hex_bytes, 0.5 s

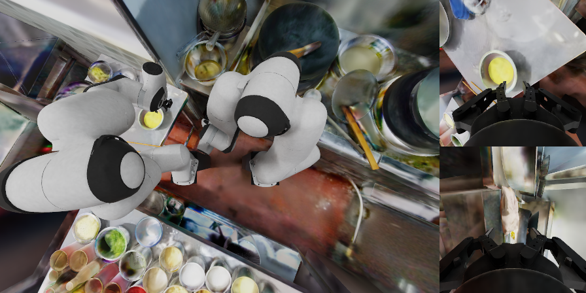R -6 814 345, 41 27 87, 13 -96 24, 85. L -399 759 314, -36 92 -12, 87 38 32, 41. Camera 864, -7 99 12, 100 7 0

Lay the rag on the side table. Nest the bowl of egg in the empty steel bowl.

8137EF9EC7E37FB805000808803A2080080080083E
